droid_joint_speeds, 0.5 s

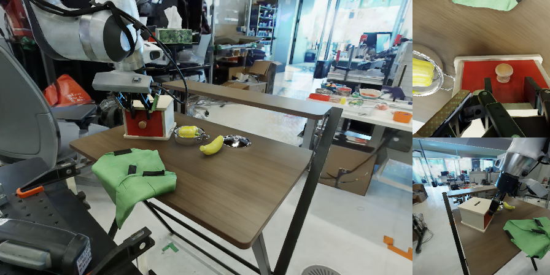R joints 4 38 17 -119 -21 175 -5, 592 275 88, 25 23 -94, -66 75 0, 44. Camera 239 -348 323, 66 64 -40, 71 -71 3

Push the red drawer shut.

[-0.14, -0.18, 0.02, -0.19, 0.02, -0.26, -0.01, 0.70]
